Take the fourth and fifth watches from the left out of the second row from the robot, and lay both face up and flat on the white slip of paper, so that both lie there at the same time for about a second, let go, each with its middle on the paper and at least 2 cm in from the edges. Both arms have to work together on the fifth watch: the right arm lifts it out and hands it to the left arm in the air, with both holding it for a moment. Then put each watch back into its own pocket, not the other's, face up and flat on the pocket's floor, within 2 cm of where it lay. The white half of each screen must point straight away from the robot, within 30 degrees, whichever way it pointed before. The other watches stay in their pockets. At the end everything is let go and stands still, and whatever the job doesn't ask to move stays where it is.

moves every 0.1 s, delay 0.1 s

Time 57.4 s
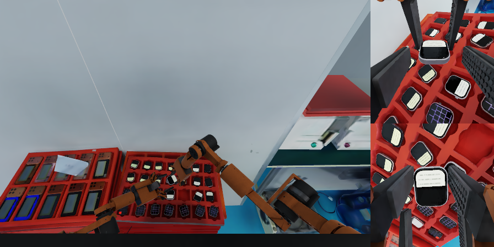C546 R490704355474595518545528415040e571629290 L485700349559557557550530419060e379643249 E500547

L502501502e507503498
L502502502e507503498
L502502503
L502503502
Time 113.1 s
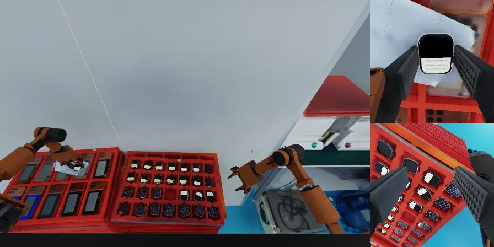C546 R560700346475595518544528415054e620641267 L355714376497599512599502516040e365616291 E500547

L500488500
L500487500
L500492500
L500498500
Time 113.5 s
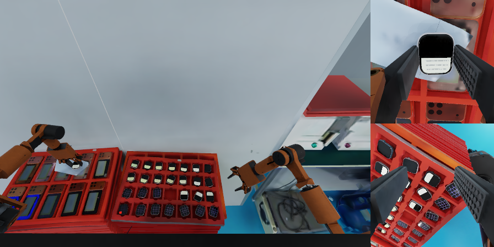C546 R560700346475595518544528415054e620641267 L355710377496599512599502515040e364615291 E500547

hold
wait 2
L501498500500501500490e500499501
L504494502500505500490e499498502
L509489504499511500490e497495503
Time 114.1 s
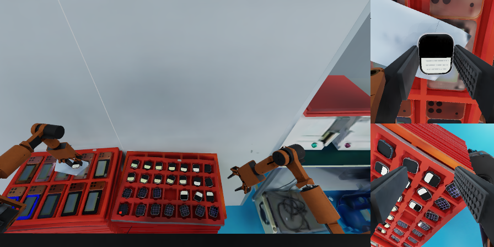C546 R560700346475595518544528415054e620641267 L356709377496599512599502515040e363615291 E500547

L514484505499516499490e496493504
L518479506500520499490e494492503
L522475505500524499490e493491503
L524473503500527499490e493490504
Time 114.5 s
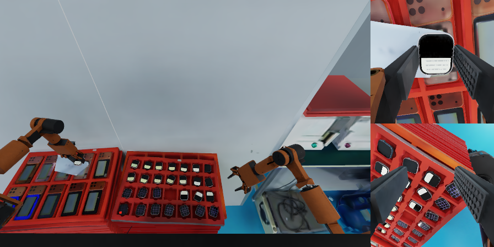C546 R560700346475595518544528415054e620641267 L362702379501599511599501487040e361612292 E500547

L526471500500529499490e492489505
L526471497499531499490e492488505
L526471494499532499490e492487506
L526472492500532499490e492487504
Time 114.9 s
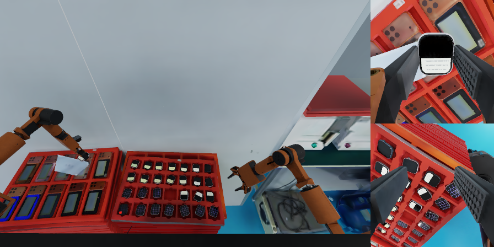C546 R560700346475595518544528415054e620641267 L373690378507599509583499445040e358608294 E500547

L524474489500532499490e492488504
L521476487499529500490e493488504
L519478486499527500490e494489504
L516482487499524499490e495491503
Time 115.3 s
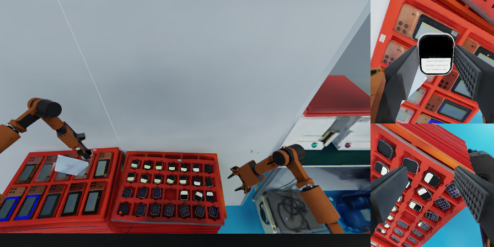C546 R560700346475595518544528415054e620641267 L382680374511599505554498416040e355603295 E500547

L512486489499519499490e496493502
L509489491500514500490e496494501
L505494495500508500490e497497500
L501498498e499499500
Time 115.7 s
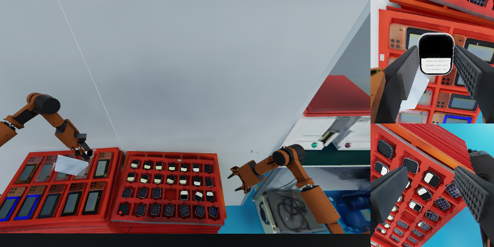C546 R560700346475595518544528415054e620641267 L388673369512599501526497403040e353600296 E500547

hold
hold
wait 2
L502502499500501500490e502501501
L508509499500505500490e507506502
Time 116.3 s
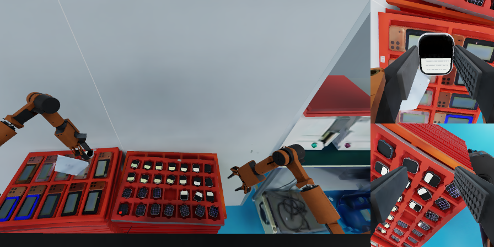C546 R560700346475595518544528415054e620641267 L389673369512599500524497403040e354600297 E500547

L516517499499510501490e515511505
L526525497498514501490e523516508
L534532495498518501490e529520508
L542537493498522501490e535523508
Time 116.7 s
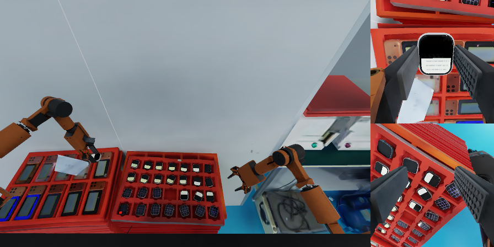C546 R560700346475595518544528415054e620641267 L397681368511599497507496400040e361605299 E500547

L549539491498525501490e541525508
L555539488498528501490e546525506
L561538486499531500490e551525505
L565536484499533500490e555523502
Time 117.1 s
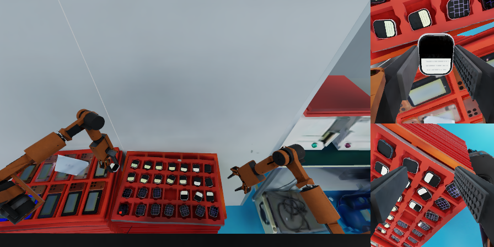C546 R560700346475595518544528415054e620641267 L417697363507599490467493406040e379614302 E500547

L567533482499534500490e558520501
L569528481499534500490e559517499
L569522480500534500490e559513497
L569516480500534500490e557510495
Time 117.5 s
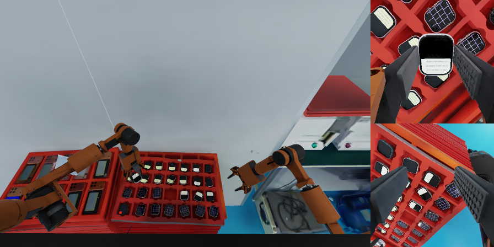C546 R560700345475595518544528415054e620641267 L445710356500599487425492435040e402622302 E500547

L566512481500532500490e555506493
L560507483501529499490e550504492
L555502485501526499490e543502491
L547499487502523500490e538499493
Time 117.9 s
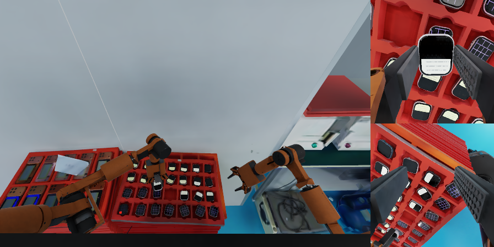C546 R560700346475595518544528415054e620641267 L471715348495599489403493476040e424625299 E500547

L539498489502519500490e530498493
L528498492501513500490e522498495
L517498496500507499490e513498497
L507499499e505499499
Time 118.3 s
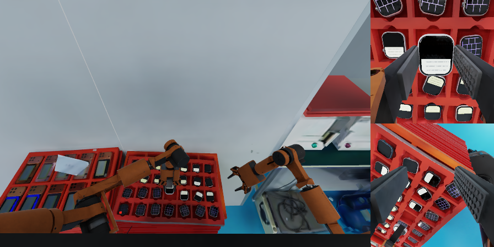C546 R560700346475595518544528415054e620641267 L484714344493599492400493499040e435624297 E500547

hold
hold
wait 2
L499509500e502500500
L498526499e504499499
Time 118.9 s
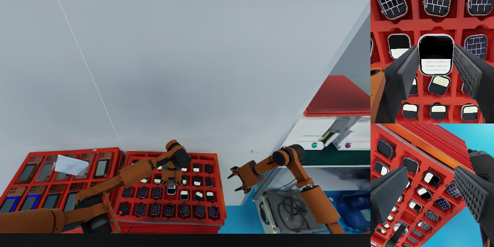C546 R560700346475595518544528415054e620641267 L486714344493600493400494502040e436624297 E500547

L497529498e505499500
L499514499e504499500
L500503500
hold
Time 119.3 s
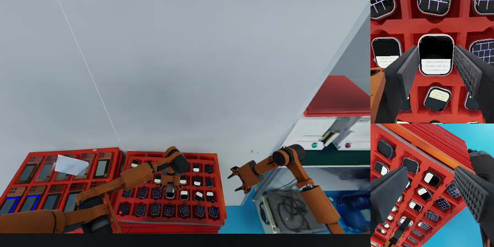C546 R560700346475595518544528415054e620641267 L484723343493599492400493501040e437625296 E500547

hold
hold
L500501501
L500503502
L500502502
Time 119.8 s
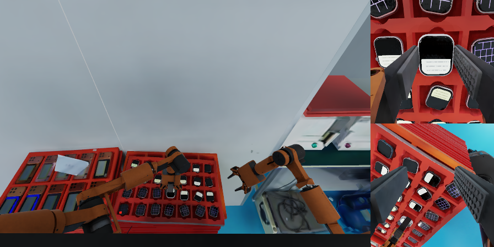C546 R560700346475595518544528415054e620641267 L485723343493599492400493502040e437624296 E500547

L500503501
L500504500
L499504500
L499504500e500496505
